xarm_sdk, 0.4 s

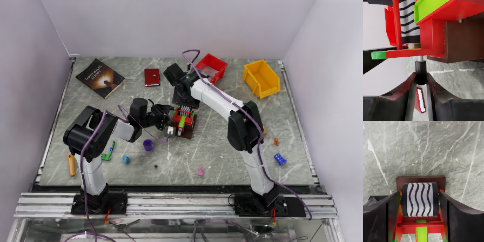R 410 -23 92, 50 -13 -85, -25 -97 1, 61. L 397 57 67, 49 -80 -35, -38 16 -91, 16. Camera -200 28 953, 52 -3 -85, 0 -100 3
right.set_servo_cartesian([410.1, -23.3, 92.4, 179.6, -31.4, -14.0])
right.set_gripper_position(569)
left.set_servo_cartesian([397.2, 56.6, 67.0, -110.8, -13.1, -143.6])
left.set_gripper_position(146)

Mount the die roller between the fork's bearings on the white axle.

right.set_servo_cartesian([409.9, -22.9, 92.3, 179.6, -31.3, -14.0])
right.set_gripper_position(555)
left.set_servo_cartesian([393.9, 41.4, 65.3, -110.6, -11.9, -142.7])
left.set_gripper_position(0)
